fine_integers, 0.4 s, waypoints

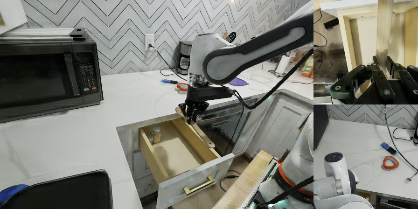R 385 138 67, -8 3 -100, 37 93 0, 23. Camera 87 610 477, 63 -56 -54, -63 -78 6
38472,13760,6734,-5815,-30052,-169,2296

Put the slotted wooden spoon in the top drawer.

37556,14957,7189,-6979,-29805,-212,0
